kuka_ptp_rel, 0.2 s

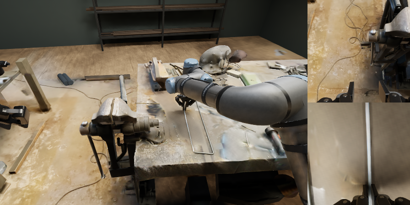R joints -77 -136 -65 -69 90 203, 780 -270 15, 0 0 -100, 18 98 0, 9. L joints -46 -53 -109 -85 71 42, 378 368 387, 49 1 -87, -3 -100 -3, 40. Camera 5 60 712, 77 -13 -62, -17 -99 0

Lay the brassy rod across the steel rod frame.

R: PTP_REL {A1 -0.02, A2 0.50, A3 0.56, A4 -1.09, A5 -0.01, A6 0.03}
R: GRIP(50.0)
L: GRIP(40.4)
